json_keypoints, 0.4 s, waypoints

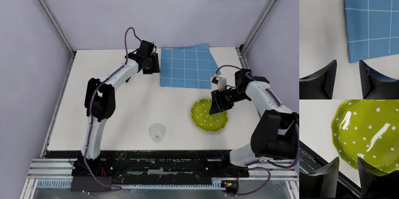R 256 -270 101, 15 53 -84, 44 -79 -42, 36. L 508 15 101, 57 -33 -76, -12 -94 32, 40. Camera -113 14 860, 50 3 -87, 1 -100 -3
{"right": {"points": [238.4, -333.0, 201.2, 243.8, -247.8, 112.3, 268.2, -292.1, 88.8]}, "left": {"points": [440.0, 54.2, 191.9, 504.4, -13.5, 110.8, 511.7, 43.3, 91.6]}}

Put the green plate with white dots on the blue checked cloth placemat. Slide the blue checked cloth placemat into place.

{"right": {"points": [275.1, -397.0, 199.2, 267.4, -305.9, 116.7, 282.0, -349.3, 85.9]}, "left": {"points": [459.4, 17.5, 178.6, 521.8, -51.2, 96.8, 526.3, 4.6, 75.3]}}
